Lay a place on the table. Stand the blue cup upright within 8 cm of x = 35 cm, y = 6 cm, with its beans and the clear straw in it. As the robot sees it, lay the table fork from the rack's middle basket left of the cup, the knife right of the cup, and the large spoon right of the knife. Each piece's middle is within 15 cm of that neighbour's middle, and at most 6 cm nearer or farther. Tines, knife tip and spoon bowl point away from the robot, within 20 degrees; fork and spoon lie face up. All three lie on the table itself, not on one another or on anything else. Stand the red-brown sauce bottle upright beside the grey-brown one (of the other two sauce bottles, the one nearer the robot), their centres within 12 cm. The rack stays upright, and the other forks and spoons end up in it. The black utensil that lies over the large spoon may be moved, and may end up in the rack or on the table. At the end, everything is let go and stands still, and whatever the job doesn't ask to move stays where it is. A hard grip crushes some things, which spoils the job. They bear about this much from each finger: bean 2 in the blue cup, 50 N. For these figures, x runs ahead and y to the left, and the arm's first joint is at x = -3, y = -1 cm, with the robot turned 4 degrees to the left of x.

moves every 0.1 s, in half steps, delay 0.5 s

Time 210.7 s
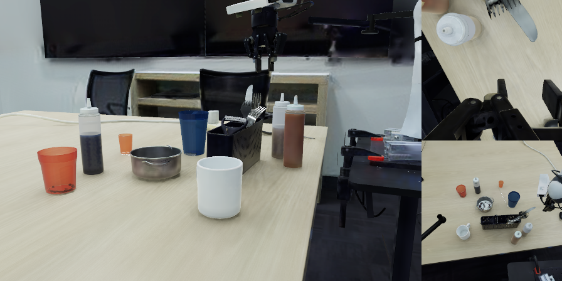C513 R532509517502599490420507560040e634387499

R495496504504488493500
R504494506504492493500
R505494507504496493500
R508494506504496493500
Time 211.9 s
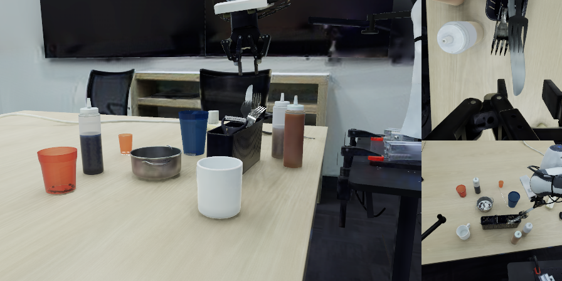C513 R523512510509599492404511525040e622390500

hold
hold
hold
hold
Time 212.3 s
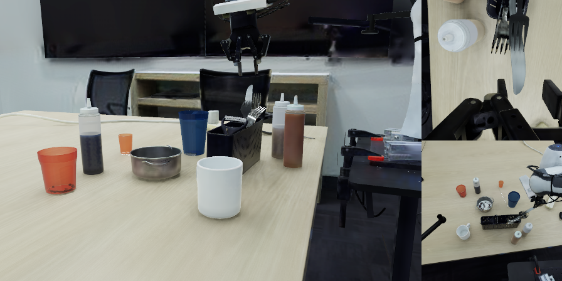C513 R522512510510599493404511526040e622390500

R498520499
R495540497499502502500
R497566496
R498586495
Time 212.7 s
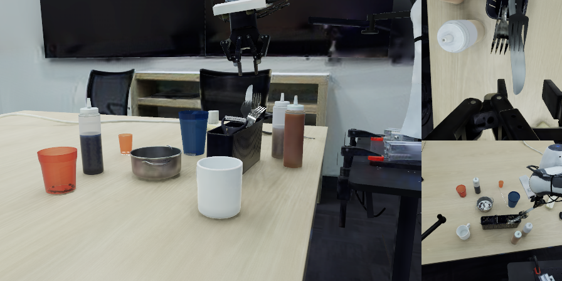C513 R522512510510599493404512526040e621390500

R504584493
R509574491
R505546494
R503522495499500506500
R500508496499500506500
R498502495499500506500
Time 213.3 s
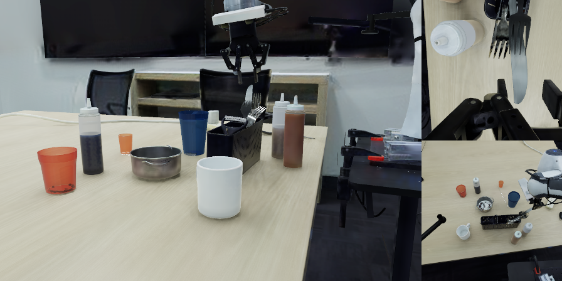C513 R523521510511599492405513527040e617392501

R498502495499500506460
R497504496499500506460
R500504496499502506463
R505502496500500504474
